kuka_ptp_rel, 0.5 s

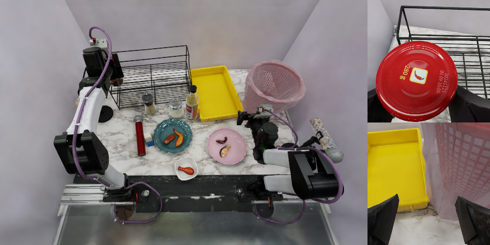R joints 3 78 11 65 2 0, 358 -285 128, 100 3 -3, 3 -100 -1, 88. L joints 6 93 86 -15 -3 -2, 495 368 279, 91 15 -38, 17 -99 0, 64. Camera -113 44 852, 49 -1 -87, -1 -100 0

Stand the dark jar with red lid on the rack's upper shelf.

L: PTP_REL {A1 -0.07, A2 2.90, A3 -3.98, A4 6.72, A5 0.05, A6 -0.03}
L: GRIP(23.6)
